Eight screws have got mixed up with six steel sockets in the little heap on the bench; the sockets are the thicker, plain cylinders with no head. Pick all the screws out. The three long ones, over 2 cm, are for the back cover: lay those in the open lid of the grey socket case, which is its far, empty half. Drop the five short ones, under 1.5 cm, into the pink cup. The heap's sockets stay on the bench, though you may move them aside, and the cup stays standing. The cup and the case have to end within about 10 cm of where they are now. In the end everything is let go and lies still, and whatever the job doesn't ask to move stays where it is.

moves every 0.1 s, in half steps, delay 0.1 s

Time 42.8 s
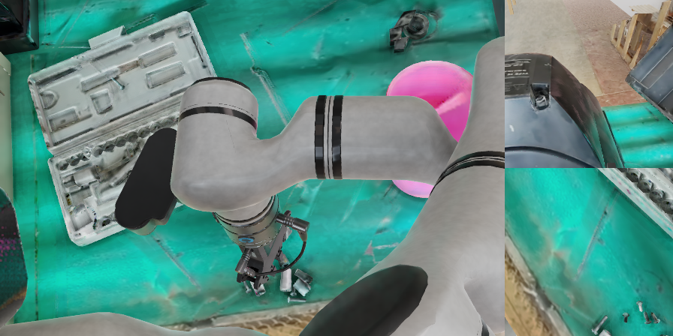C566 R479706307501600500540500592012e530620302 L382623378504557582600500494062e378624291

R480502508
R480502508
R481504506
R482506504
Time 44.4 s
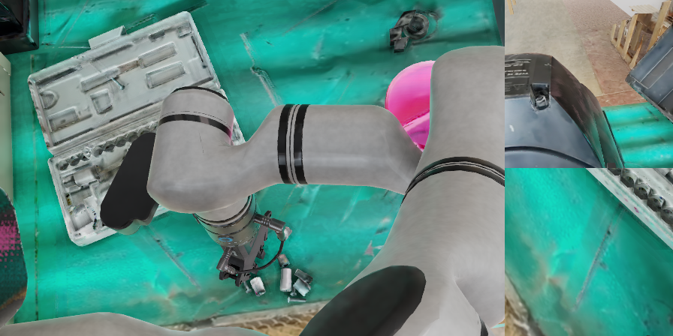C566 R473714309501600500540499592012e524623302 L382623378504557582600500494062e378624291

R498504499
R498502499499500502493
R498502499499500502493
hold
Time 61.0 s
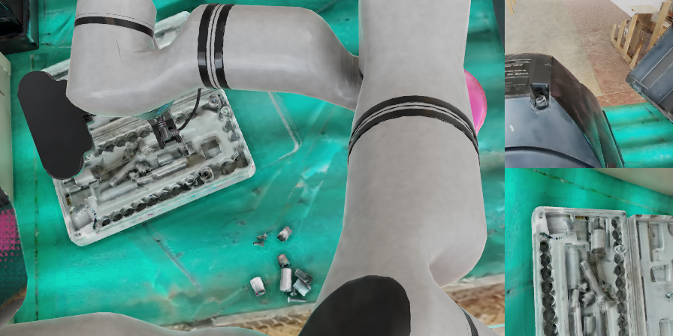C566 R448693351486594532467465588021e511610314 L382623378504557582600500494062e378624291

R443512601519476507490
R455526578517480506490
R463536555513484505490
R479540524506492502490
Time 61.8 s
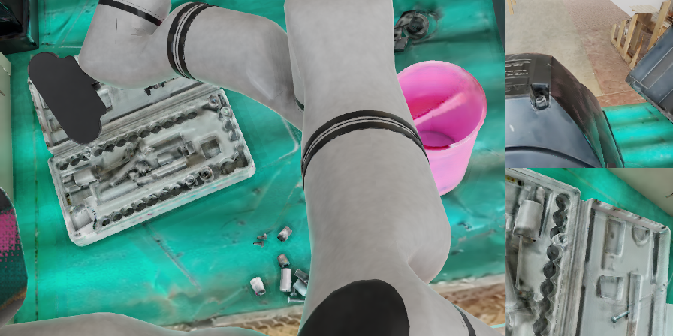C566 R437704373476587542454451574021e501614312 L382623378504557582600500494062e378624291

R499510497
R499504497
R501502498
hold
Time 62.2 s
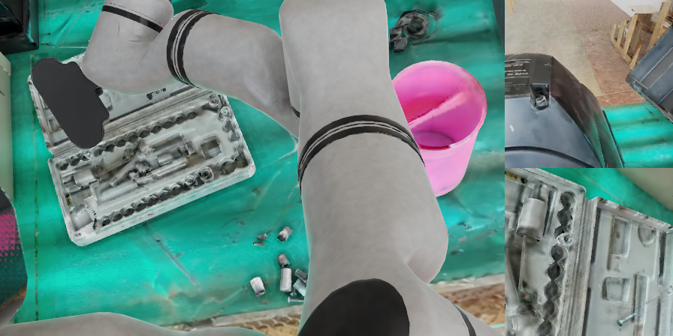C566 R437705372475587542453451574021e500615311 L382623378504557582600500494062e378624291

hold
hold
R500500500500500500514
R500500500500500500505
R507468486497494497500
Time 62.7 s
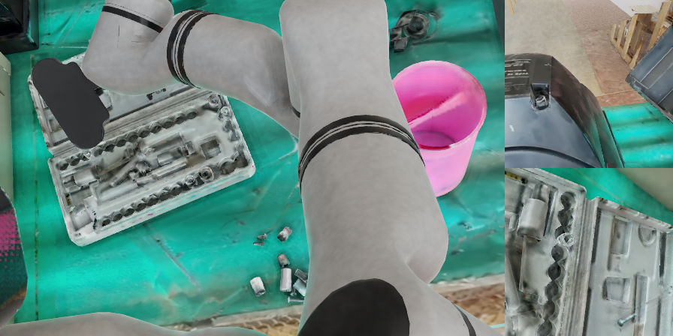C566 R437705372475587542453451574026e501614312 L382623378504557582600500494062e378624291

R516436474496490494500
R546430455491482488492
R568440433487476483492
R583468417484474479495
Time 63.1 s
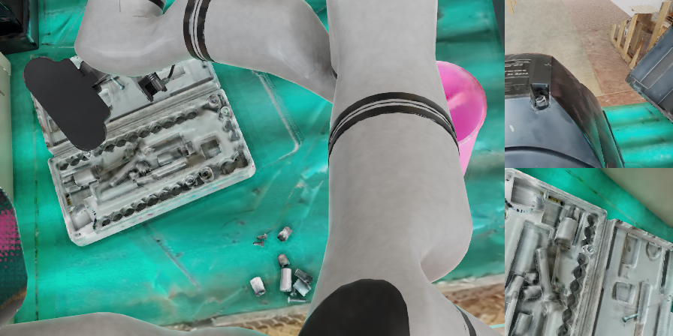C566 R441694362476591534442459570021e509609315 L382623378504557582600500494062e378624291

R587488412484472479500
R589506404484474479500
R587512406486474480500
R585520405484472479500
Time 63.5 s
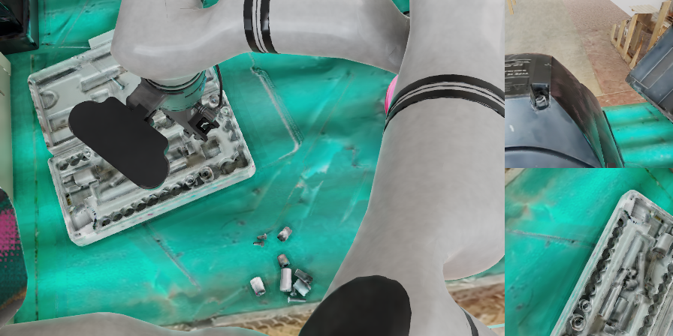C566 R457692342484597518423476559018e522604315 L382623378504557582600500494062e378624291

R585522405484472479500
R574532416485474482500e531516484
R564542427486476485500e521524482
R537550456489482488500
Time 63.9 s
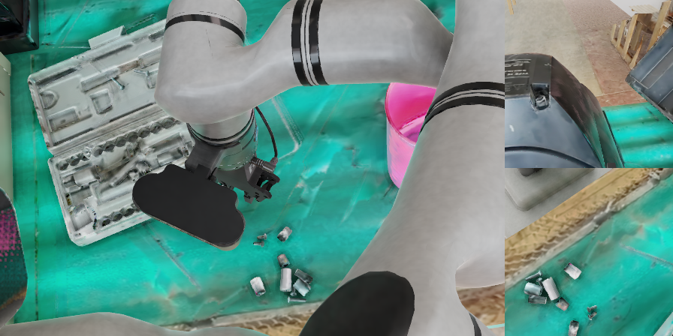C566 R473698323495600505410493543018e528604313 L382623378504557582600500494062e378624291

R512550485493488491500
R496528499497494497500
R494506498
hold
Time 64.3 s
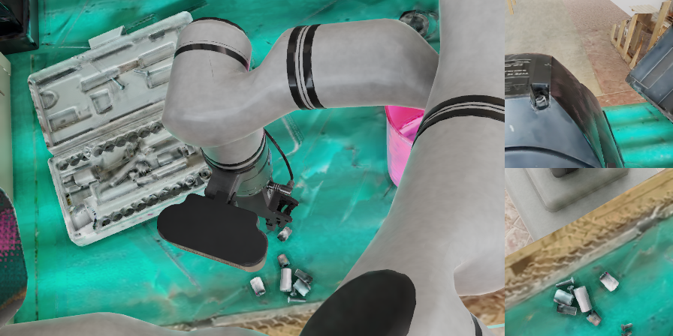C566 R476706319500600501407500536018e527608312 L382623378504557582600500494062e378624291

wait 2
R496502494
R494504487
R491506482
R496506482
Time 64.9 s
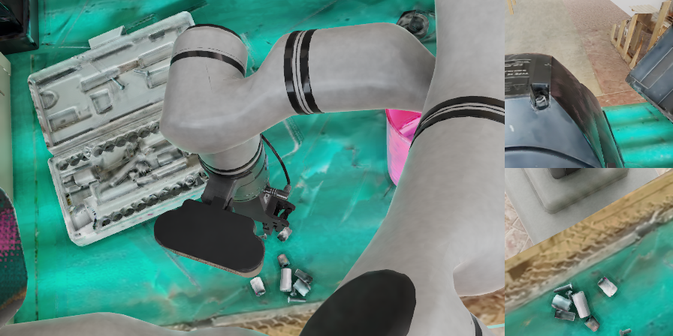C566 R475707318500600501407500536018e526609312 L382623378504557582600500494062e378624291

R496506482
R495506483
R495508485
R496512486
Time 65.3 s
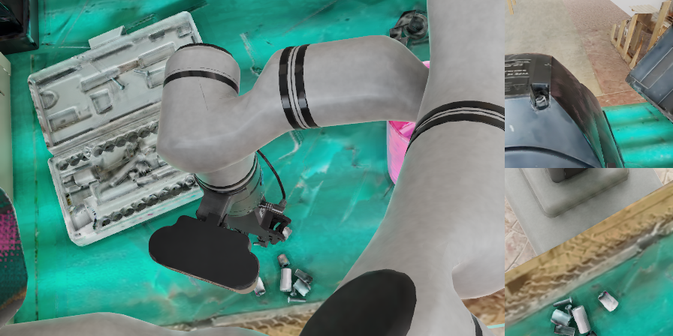C566 R474708315500600501407500536018e525610311 L382623378504557582600500494062e378624291

R499516491
R498516495
R500510500
R501510498
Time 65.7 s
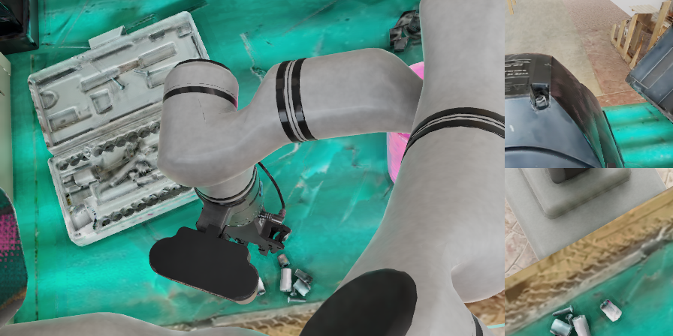C566 R474710313500600501406500535018e525612310 L382623378504557582600500494062e378624291

R500514500
R500514500
R498510499
R501510498
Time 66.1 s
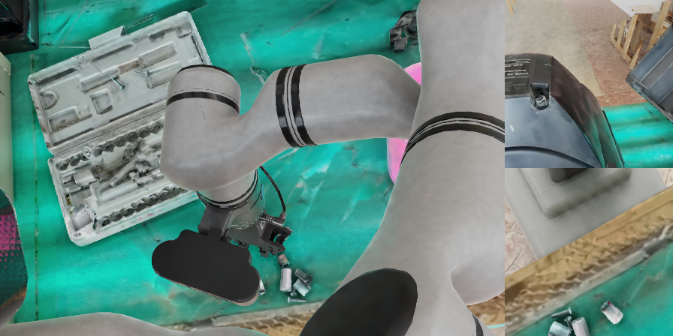C566 R474713313500600501406500535018e524613310 L382623378504557582600500494062e378624291

R501508498
R500506500
R500502500500500500489
R500502500500500500490
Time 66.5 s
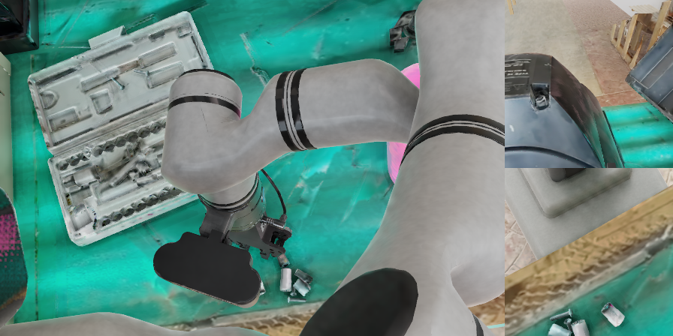C566 R474714313500600501407500535016e524614310 L382623378504557582600500494062e378624291

R500502500500500500495
R500500500500500500495
R500500500500500500495
R500500500500500500504
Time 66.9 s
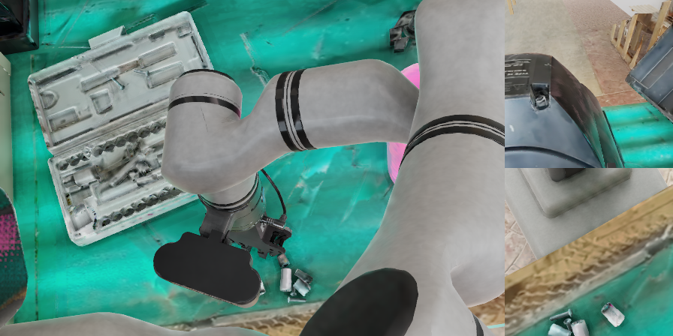C566 R474714313500600501407500535013e524613310 L382623378504557582600500494062e378624291

R500468500
R500436500
R509404510500512500500
R519388513501520498500
R541390523501520498500
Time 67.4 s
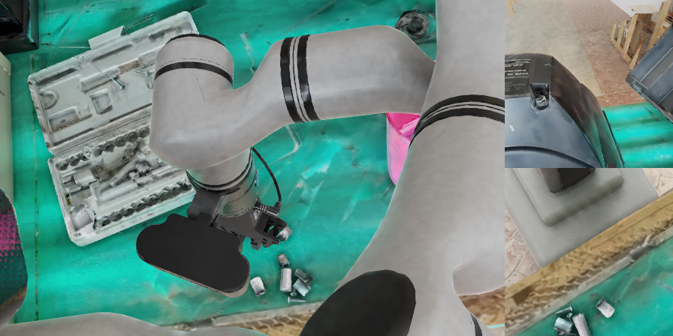C566 R474699313499600499409499541013e527606312 L382623378504557582600500494062e378624291

R558396529501520498500
R577404540503524497500
R583412542503522499500e568444475
R595426544501522498500e571454462
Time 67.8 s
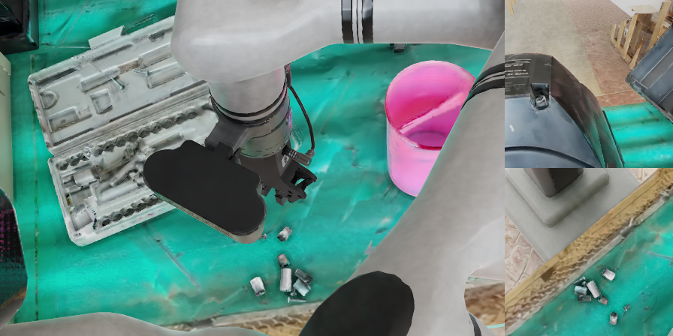C566 R485678319499600500416499554013e538593311 L382623378504557582600500494062e378624291

R600438542499524497500
R609460547501526498500
R613482551501524498500
R605502546501522498500
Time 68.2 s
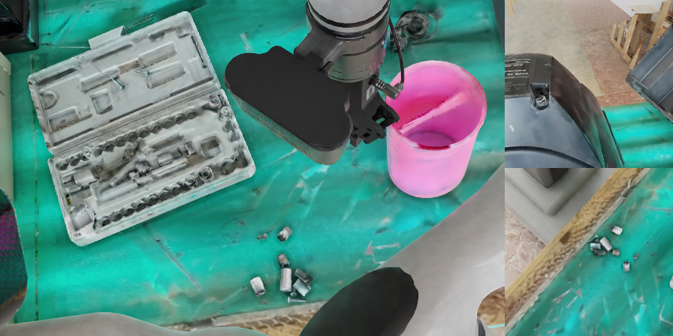C566 R505668329499600500425499566013e551585303 L382623378504557582600500494062e378624291

R590512540500522500500
R568512530500516500500
R551508523501512498500
R525504513500506500500
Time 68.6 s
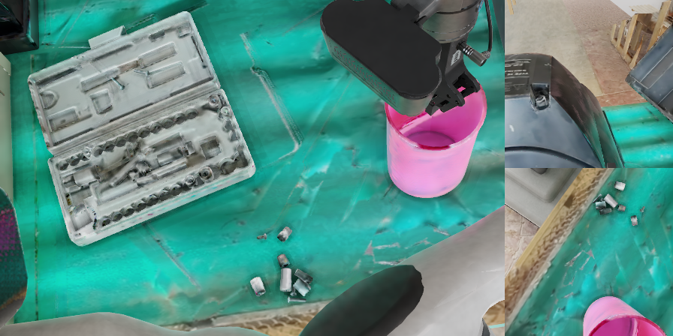C566 R522670336500600500434500575013e557584297 L382623378504557582600500494062e378624291

R507500505
hold
hold
hold
R498498499500500500514
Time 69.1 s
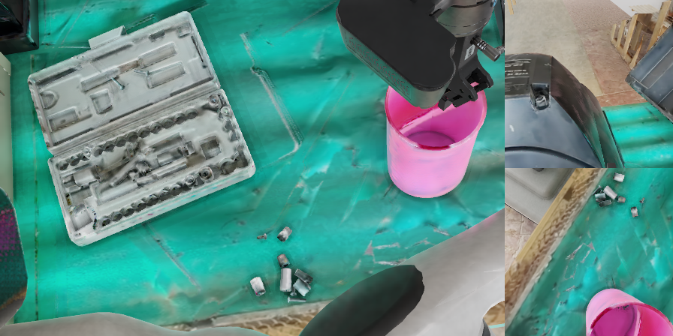C566 R524670337500600500435500576013e557584296 L382623378504557582600500494062e378624291

R499498502500500500505
R470488489500504500500
R439476474500508500500
R410470462500512500493
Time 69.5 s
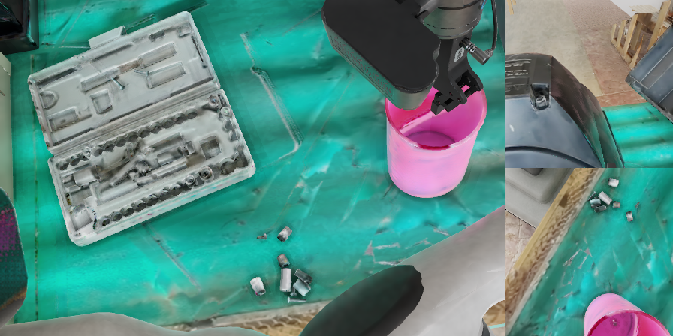C566 R520668335500600500438500578018e556584298 L382623378504557582600500494062e378624291

R395468456500518500494
R387490453500518500500
R390514452500518500500
R412560460500516500500
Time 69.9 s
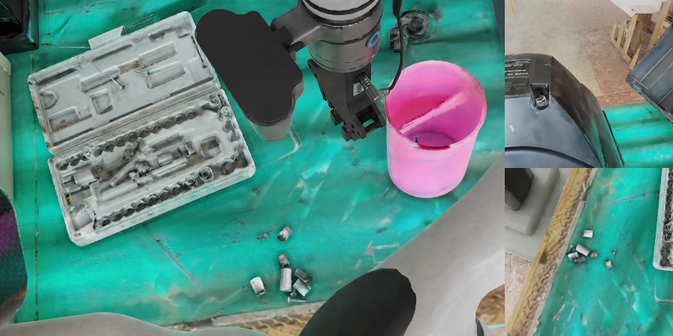C566 R499665326500600500452500588012e548585306 L382623378504557582600500494062e378624291

R436596471500518500500e450586521
R454616475500520500500e461600503
R463624474497520501500
R471614481499520502500
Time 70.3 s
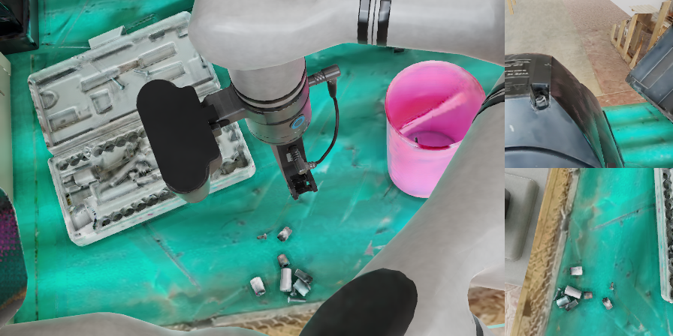C566 R487685321501600501466500594012e538599310 L382623378504557582600500494062e378624291

R474604484499518502500
R479580486499514502500
R485560488500510500500
R492530493
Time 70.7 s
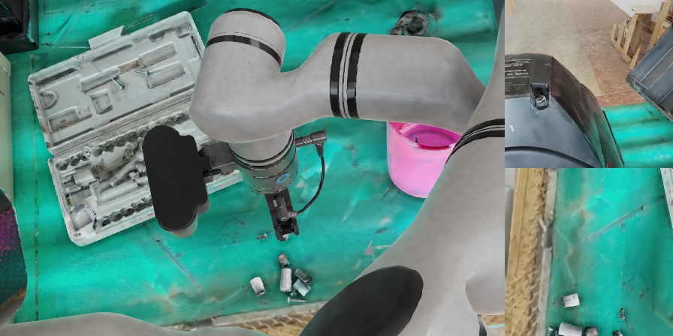C566 R483704318500600501479499598012e534612307 L382623378504557582600500494062e378624291

R496508494
hold
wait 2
R492504497
R484506497
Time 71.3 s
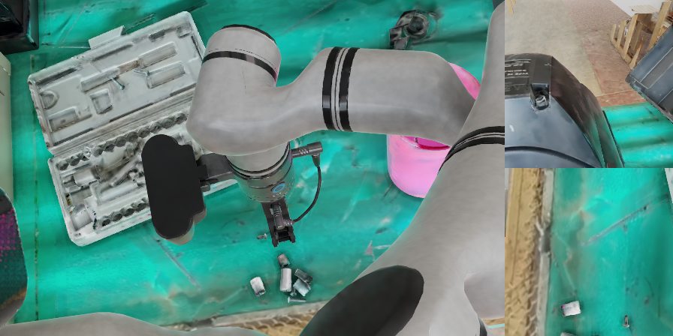C566 R482706318500600501480499598012e532614306 L382623378504557582600500494062e378624291

R482504498
R482504496
R484504497
R484506497
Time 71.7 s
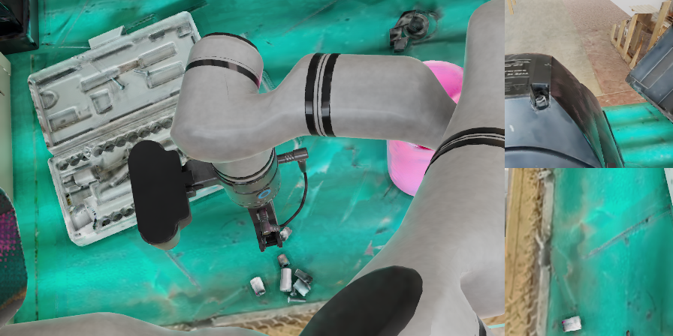C566 R478707317500600501480499598012e529616307 L382623378504557582600500494062e378624291

R485508499500500500500
R488512498
R494516500
R496516499
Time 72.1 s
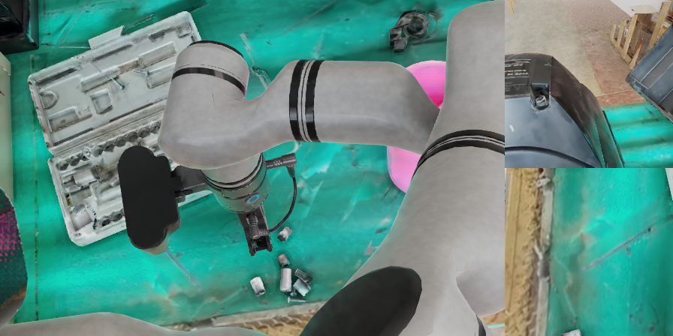C566 R475709316500600501480500598012e527617307 L382623378504557582600500494062e378624291

R500512500
R500512500
R502514501
R500512500
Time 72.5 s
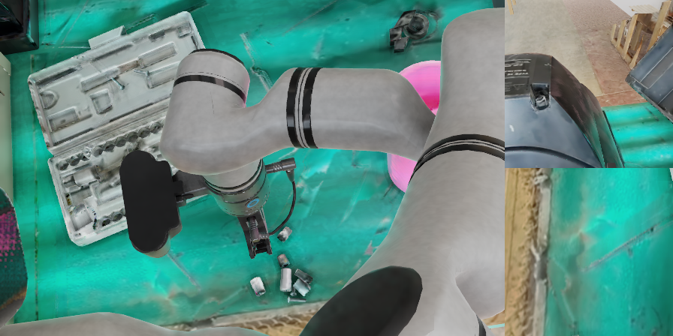C566 R475712316500600501480499598012e526618306 L382623378504557582600500494062e378624291

R500510500
R500510500
R500508500
R500504500
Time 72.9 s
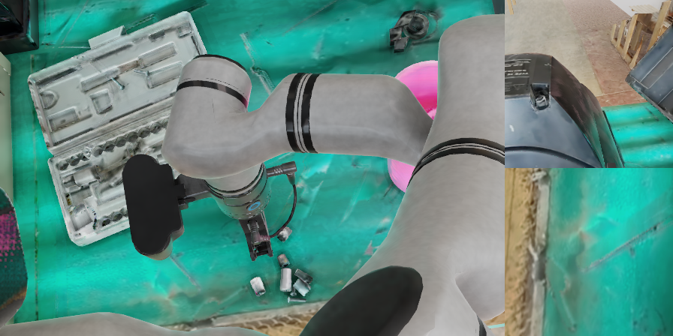C566 R475714316500600501480499598012e526619306 L382623378504557582600500494062e378624291

R500502500498500499492
R500502500498500499492
hold
hold
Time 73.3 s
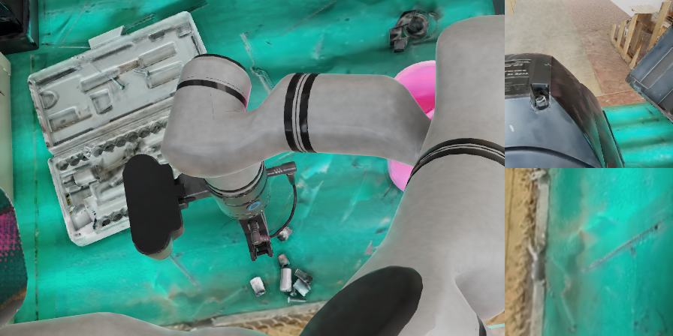C566 R475714316500600500480500598006e525619306 L382623378504557582600500494062e378624291

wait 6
R500468500500502500500
R502436501500504500500
R513408507503516499500
R520392509501526498500
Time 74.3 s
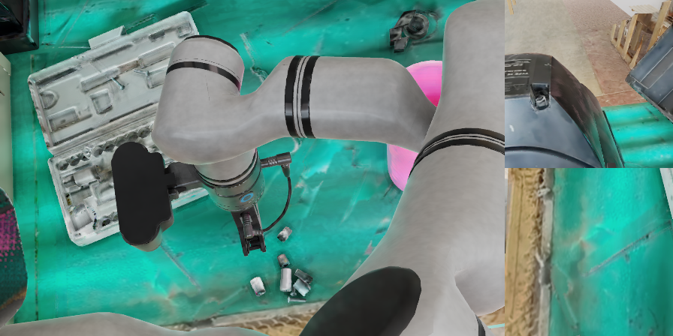C566 R474705316499600499484500599006e527615308 L382623378504557582600500494062e378624291

R538392518501526498500
R557398525501528496500
R574406531501530496500e553454495
R582412533501530498500e558454487
